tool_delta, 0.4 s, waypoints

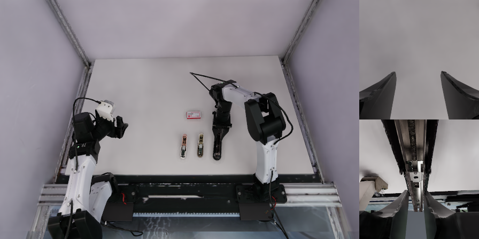R 150 911 414, -6 94 -32, 99 1 -14, 16. L -284 797 436, 38 43 82, 91 0 -41, 59. Camera 957, -3 87 49, 100 3 0

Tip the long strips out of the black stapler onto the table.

R497503497499499500484 L500500500499500500501
